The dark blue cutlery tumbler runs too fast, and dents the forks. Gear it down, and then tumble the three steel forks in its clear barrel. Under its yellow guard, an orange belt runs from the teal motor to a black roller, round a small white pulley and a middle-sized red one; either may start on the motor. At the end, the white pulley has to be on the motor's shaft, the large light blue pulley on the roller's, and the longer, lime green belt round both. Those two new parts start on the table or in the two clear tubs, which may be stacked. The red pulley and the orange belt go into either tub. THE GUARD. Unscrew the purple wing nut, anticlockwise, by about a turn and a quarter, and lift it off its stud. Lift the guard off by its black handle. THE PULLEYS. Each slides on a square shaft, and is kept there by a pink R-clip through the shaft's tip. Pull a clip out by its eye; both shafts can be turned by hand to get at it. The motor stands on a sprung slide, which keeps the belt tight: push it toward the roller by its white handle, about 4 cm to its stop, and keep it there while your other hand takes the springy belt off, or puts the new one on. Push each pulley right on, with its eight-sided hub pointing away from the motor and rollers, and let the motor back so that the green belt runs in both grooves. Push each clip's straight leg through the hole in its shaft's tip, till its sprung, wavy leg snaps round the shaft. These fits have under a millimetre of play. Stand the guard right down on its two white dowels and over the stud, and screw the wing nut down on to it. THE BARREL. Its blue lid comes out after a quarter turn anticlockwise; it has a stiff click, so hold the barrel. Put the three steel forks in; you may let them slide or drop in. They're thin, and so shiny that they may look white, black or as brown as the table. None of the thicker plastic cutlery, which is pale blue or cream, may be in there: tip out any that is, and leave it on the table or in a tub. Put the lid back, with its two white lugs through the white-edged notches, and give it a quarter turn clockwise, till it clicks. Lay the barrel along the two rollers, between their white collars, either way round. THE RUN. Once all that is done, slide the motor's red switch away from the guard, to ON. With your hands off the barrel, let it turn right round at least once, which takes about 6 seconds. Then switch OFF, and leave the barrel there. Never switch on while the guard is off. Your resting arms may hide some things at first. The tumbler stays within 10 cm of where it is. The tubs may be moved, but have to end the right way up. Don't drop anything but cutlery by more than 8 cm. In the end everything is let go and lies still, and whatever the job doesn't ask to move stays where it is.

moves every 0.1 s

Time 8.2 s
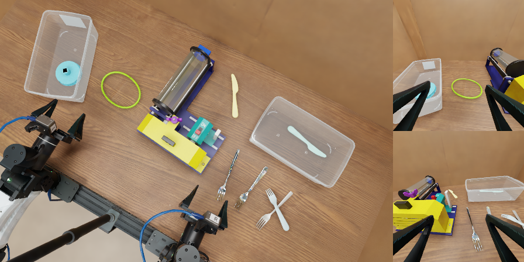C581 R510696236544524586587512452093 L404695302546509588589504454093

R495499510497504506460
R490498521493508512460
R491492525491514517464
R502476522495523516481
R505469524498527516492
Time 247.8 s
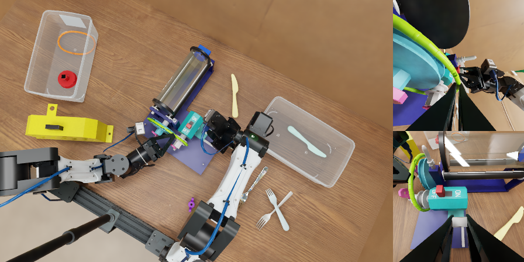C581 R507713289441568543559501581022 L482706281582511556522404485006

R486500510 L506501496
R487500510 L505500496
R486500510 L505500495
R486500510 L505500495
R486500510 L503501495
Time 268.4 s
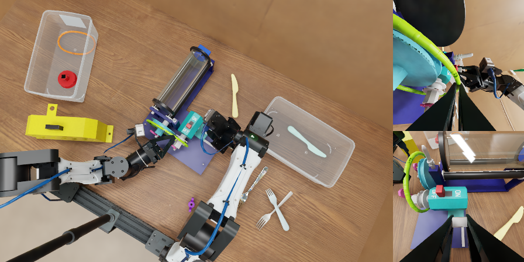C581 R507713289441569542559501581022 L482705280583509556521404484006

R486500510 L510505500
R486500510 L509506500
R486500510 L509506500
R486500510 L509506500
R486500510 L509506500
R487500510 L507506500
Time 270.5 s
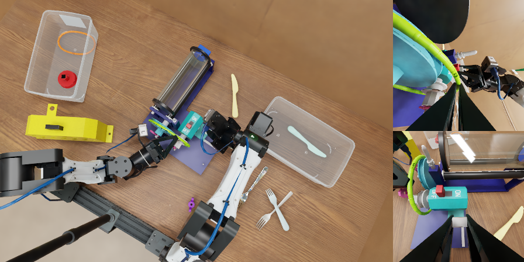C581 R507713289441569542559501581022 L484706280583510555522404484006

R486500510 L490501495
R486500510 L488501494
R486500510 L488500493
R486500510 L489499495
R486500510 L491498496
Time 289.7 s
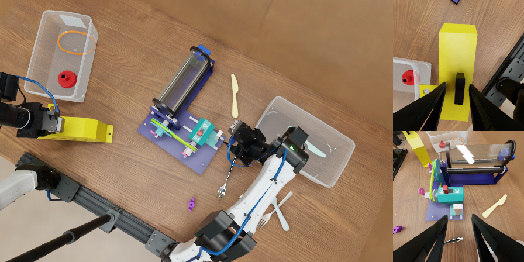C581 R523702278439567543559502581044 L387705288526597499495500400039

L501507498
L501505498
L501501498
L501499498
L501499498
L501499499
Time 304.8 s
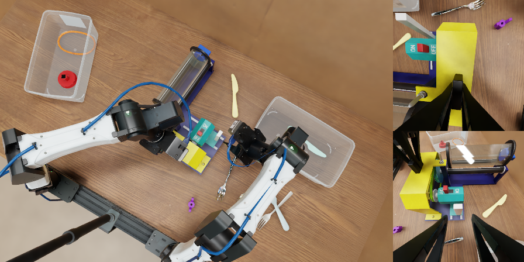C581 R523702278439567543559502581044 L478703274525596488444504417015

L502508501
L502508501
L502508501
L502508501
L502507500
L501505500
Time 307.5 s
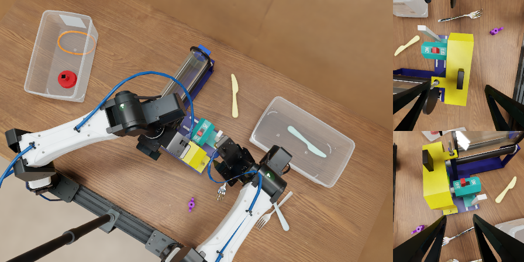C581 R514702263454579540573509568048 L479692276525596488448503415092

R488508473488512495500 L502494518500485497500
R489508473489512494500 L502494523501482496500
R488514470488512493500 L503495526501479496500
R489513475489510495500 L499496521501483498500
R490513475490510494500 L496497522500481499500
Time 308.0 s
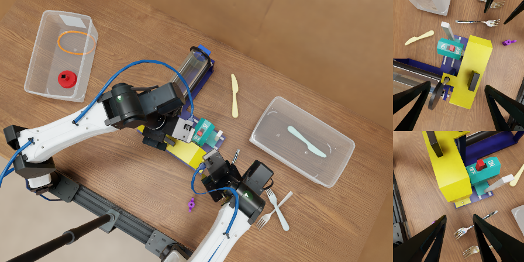C581 R508705252464586535582511557048 L482691283531595493466504406092

R489518472490511494500 L498498524501478498500
R490515475491509496500 L497498521501482499500
R491516475492509495500 L494500521500480500500
R490519473492509494500 L495500523500478499500
R491516477492507496500 L496500520501482499500
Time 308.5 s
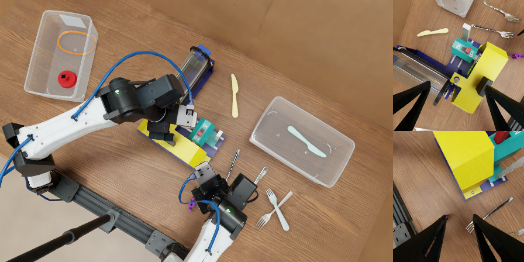C581 R502711241471591530587512547048 L484690290536593501488505401092

R491516476492508495500 L494501520500480499500
R489520472491510495500 L494501522500478499500
R491517476492508495500 L493501518500481500500
R492517476493509495500 L493500520501479499500
R491520473492510494500 L495501523501477498500
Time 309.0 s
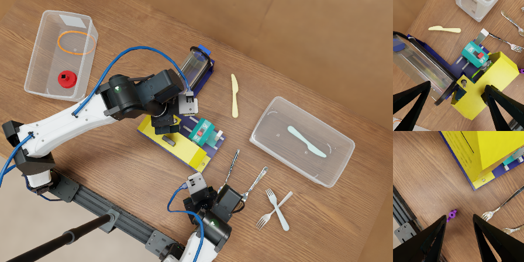C581 R497717232478594525591511539048 L486691296538592508510504401092

R492517476492508495500 L493500519501481499500
R493517476491510494500 L491500521501479499500
R491520472489512493500 L493501523501477499500
R493517477491510494500 L492500519501481500500
R499511487489514492500 L492501522501479499500
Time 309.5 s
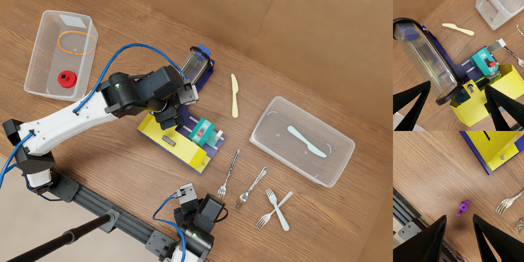C581 R491723223485597518595509530048 L486691301538591515532503405092

R502509493485517491500 L494501525501477498500
R506508499483520490500 L494500528501473497500
R512506505483523489500 L493501529501472497500
R514507508489519490500 L493499530502471496500
R514509510496513491500 L493496529503471496500
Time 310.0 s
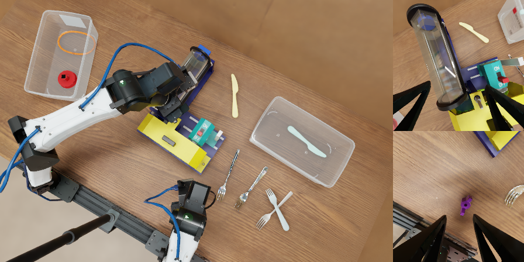C581 R491728223494600500599506512048 L486694309534591524557501418092

R512507507500508493500 L493494524503478497500
R508504502499504495500 L494493523503479496500
R505504498498503496500 L494492523504479496500
R504504498498502497500 L494491523504480496500
R504503499498501497500 L495490519504485497500
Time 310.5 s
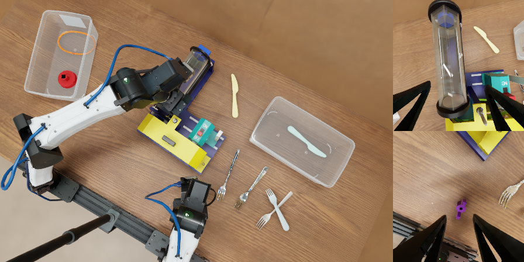C581 R493729225497600501600503507048 L485696314529590531574499433092

R503503498498501497500 L496492517504488497500
R503503498498501498500 L496493516504490497500
R502502498 L497495516504491498500
R501502499 L496498516503491499500
L496499515503492499500
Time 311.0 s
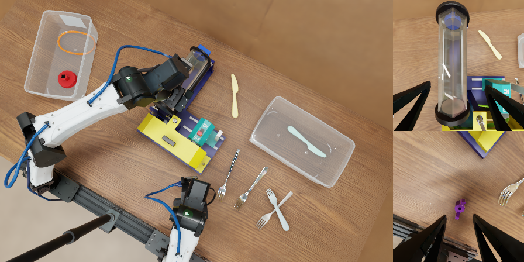C581 R493730224498600500600502506048 L486698317528590534579498439092

L496495514504494499500
L496491512504495499500
L495491510504496499500
L495490510504496499500
L495491509504496499500
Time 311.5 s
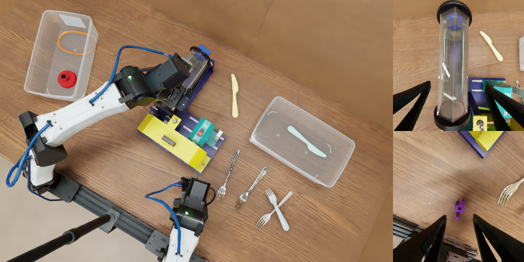C581 R493730224498600500600502506048 L486698318528590535581498441092

L495491509504497499500
L495491508503497499500
L496492505
L498492502
L499493500
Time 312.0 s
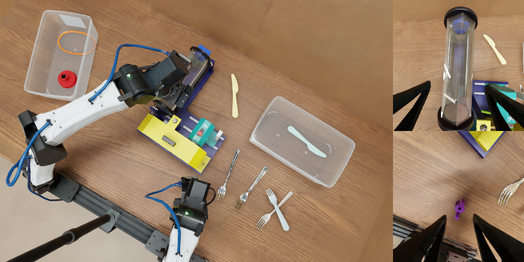C581 R493730224498600500600502506048 L485698320526589537582499443092

L500493499
L500493499
L500493499
L500493499
L500494499
L500495499
L500495499
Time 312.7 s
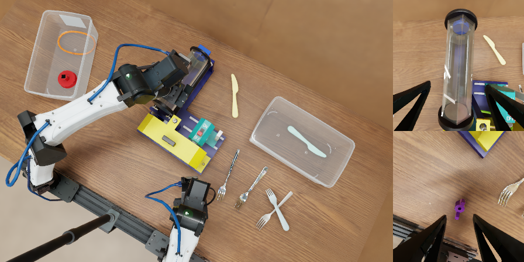C581 R493730224498600500600502506048 L485697320527589538582499443092

L500496499
hold
hold
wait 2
R500504499500501500500 L504508502502500504500
R501509499499502500500 L509515504505500508500
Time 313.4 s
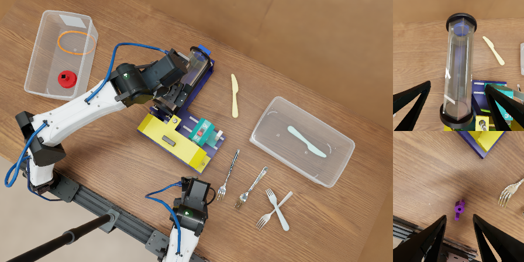C581 R493730224499600500600501506048 L484694321527588540583500444092

R501513497498503500500 L510525510505500508500
R501513497498504500500 L509543512502500510500
R501512497499503500500 L507552511500501510500
R501510498 L508547511500501508500
R501507498 L505538508500502506500
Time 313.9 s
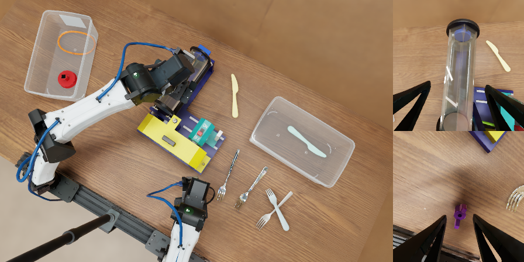C581 R493736224498600499600502505048 L488699325525587544584504445092

R501505499 L504537506499502506500
R501505499 L502539505498502507500
R501505499 L500543505498501508500
R501505499 L500544506498501508500
R501503499 L498543505497501508500
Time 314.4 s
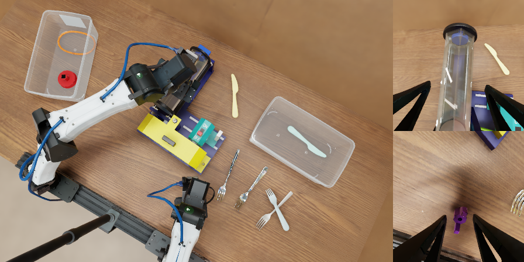C581 R493738224498600499600502505048 L490700326526585545583503445092

R501505499 L496541504497501509500
R501506499 L496540503497501509500
R501507498 L497538502497502508500
R501504498 L497536502498502508500
R501502499 L496535502498501508500
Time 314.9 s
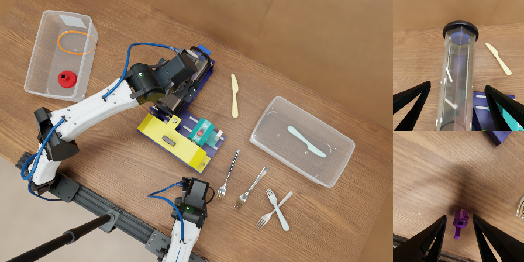C581 R493740224498600499600502505048 L490702327526586545583504445092

L496535502497501508500
L495533501497501508500
L496522500498501505500
L498508500
L500498501
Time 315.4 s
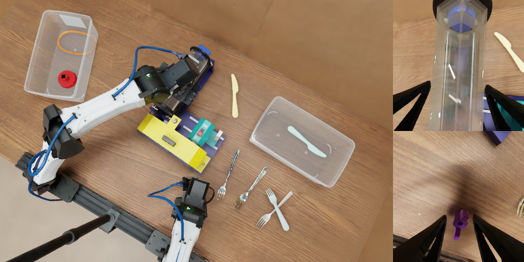C581 R493740224498600499600502504048 L489711327520589542582508444092

L501496501
L500497500
L500497500
L500497500
L500497500
L500496500
L500497500
L500497500
L500497500
L500496500
L500497500
L500497500
L500497500
L500496500
L500496500
L500496500
L500496500
L500496500
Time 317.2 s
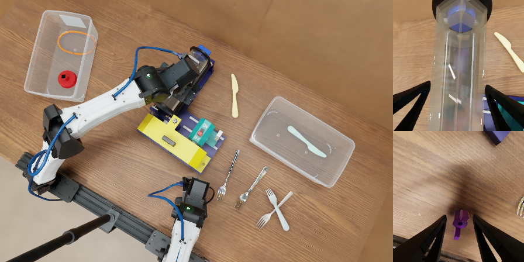C581 R493740224498600499600502504048 L489711327520589542582508443092

R501499500500500500460 L500497500500500500460
R501499500500500500460 L500497500500500500460
R500499500500500500473 L500496500500500500460
R500500500500500500477 L501496500500500500460
R500500501500500500477 L501496500500500500460
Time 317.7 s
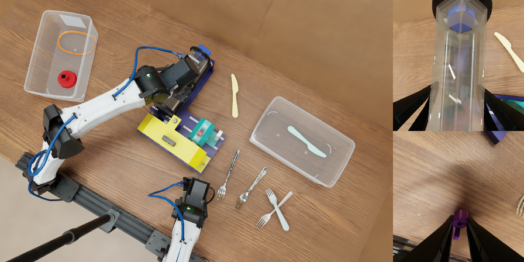C581 R493740223498600499600502503023 L489711327520589542582509443064

R500499501500500500477 L502496501501500499460
L502497501
L502498501
L502498501
L502498501
L502498501
L502498501
L502498501
L501498501
R500484501 L500492502
R500469501 L498486503
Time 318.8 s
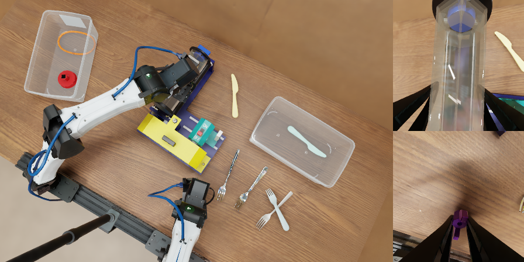C581 R493738221497600494600503503023 L488711327519589542582509443064

R503472508504500498490 L498486503
R504467515507500497490 L499483505
R502463510504499499490 L497480506
R502469510505499499490 L498481506
R502468517507498498490 L493481509
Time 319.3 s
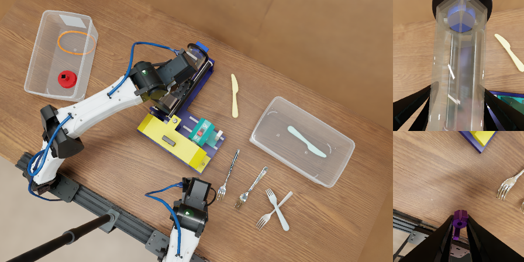C581 R493726223498600496600502503023 L487706328519589542582509444064

R499464517505497499490 L486482511
R499468518506497498490 L485482509
R498469525507496498490 L482478508
R495469526506495499490 L480474505501502498490
R496470527506495499490 L481473503501503497490
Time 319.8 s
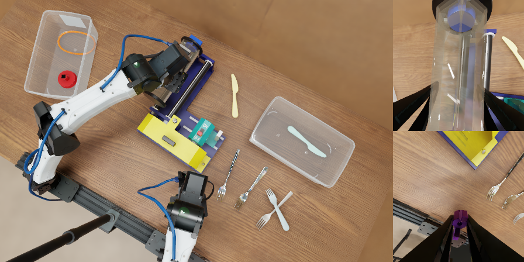C581 R492714230499600500600501508023 L481704333518589542583510445064

R496470530506495499490 L483475503502506493490
R494470530505495500490 L485478503504509489490
R494473529505495500490 L486482499503510490490
R495474532505495500490 L487485495503512490490
R495475535504495500490 L492487494504513488490
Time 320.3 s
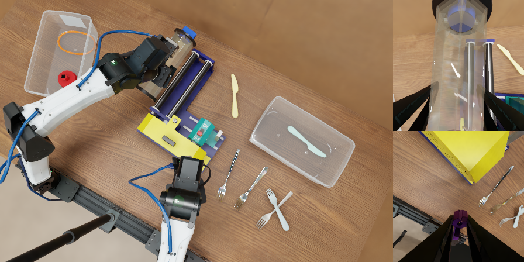C581 R491703241500600504599499515023 L476700336532583546580502441064

R495478533504496500490 L495490492504513489490
R496480535504497500490 L493490491505514489490
R497481538503497501490 L492490492506515488490
R497484536503498501490 L491489492506515490490
R496487537503498501490 L490488491507515490490
